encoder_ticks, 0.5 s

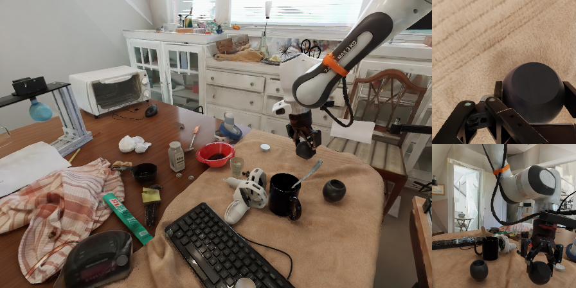R joints -23 26 0 -118 -18 131 -69, 471 -241 51, -28 -12 -95, -84 52 18, 67. Camera 382 544 503, 45 -73 -51, -85 -52 0
1787,2349,2050,701,1841,3533,1265,67

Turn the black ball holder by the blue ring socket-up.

1588,2358,2166,712,2096,3532,871,28
